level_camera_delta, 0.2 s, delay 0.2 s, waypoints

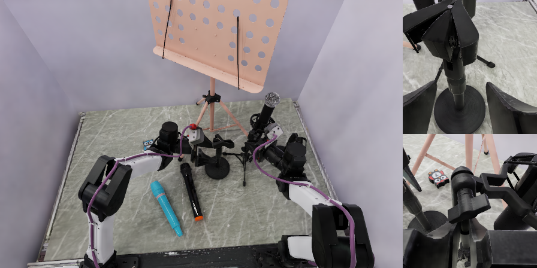R 166 738 471, -64 8 76, 76 -1 65, 10. L 33 778 450, 99 12 -1, -1 -1 -100, 61. Camera 924, -2 82 57, 100 2 0

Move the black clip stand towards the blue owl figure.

R500500500500500500490 L522496508501497498499
